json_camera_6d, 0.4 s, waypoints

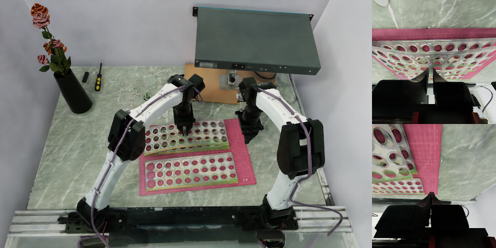R 236 59 976, -1 53 85, 99 -9 7, 0. L -4 30 1016, 3 50 87, 99 -11 3, 9. Camera 949, 1 -52 -85
{"right": {"position": [0.236, 0.059, 0.976], "rotation": [-0.115, -0.841, 0.528, 0.993, -0.094, 0.067], "gripper": 0.000}, "left": {"position": [-0.004, 0.030, 1.016], "rotation": [-0.110, -0.860, 0.498, 0.993, -0.111, 0.027], "gripper": 0.009}}

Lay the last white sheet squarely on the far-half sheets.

{"right": {"position": [0.236, 0.059, 0.976], "rotation": [-0.115, -0.841, 0.529, 0.993, -0.094, 0.067], "gripper": 0.000}, "left": {"position": [-0.001, 0.022, 1.012], "rotation": [-0.109, -0.875, 0.472, 0.993, -0.114, 0.019], "gripper": 0.000}}
